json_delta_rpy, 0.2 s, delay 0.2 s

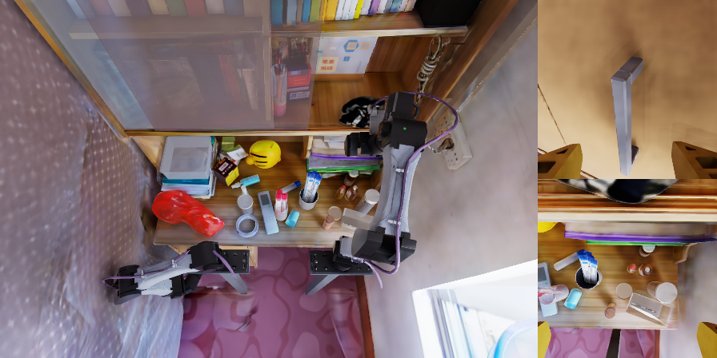R 271 -255 478, 45 0 -89, 1 -100 0, 93. L 103 332 -127, 89 -19 -41, 42 0 91, 54. Camera -195 22 1166, 46 2 -89, 1 -100 -1

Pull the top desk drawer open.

{"left": {"position": {"x": -0.4, "y": 0.2, "z": 0.6}, "rotation": {"roll": 0.0, "pitch": 0.2, "yaw": -0.1}, "grip": 0.00}}
